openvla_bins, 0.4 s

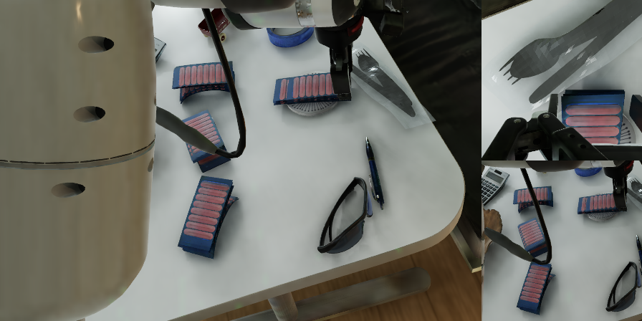R 186 -140 922, 26 57 78, -14 82 -55, 70. Camera 717, -25 -57 -78

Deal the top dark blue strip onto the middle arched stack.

127 128 129 127 125 123 176
